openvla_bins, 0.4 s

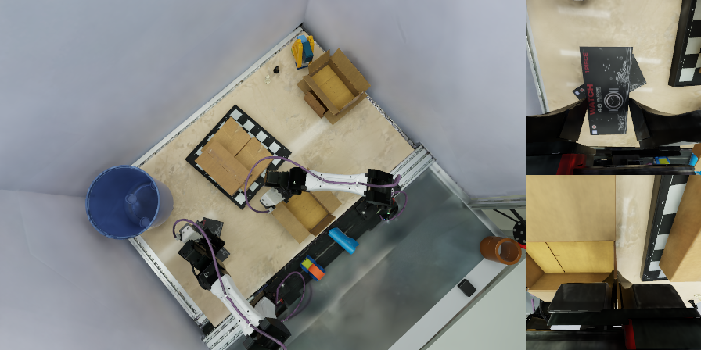R 104 38 1273, -13 22 97, -68 -73 8, 2. L -215 268 1230, -34 -25 91, 71 -70 7, 80. Camera 1353, 0 -11 -99

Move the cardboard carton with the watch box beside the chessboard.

131 130 145 127 130 124 0 128 128 128 128 128 128 206
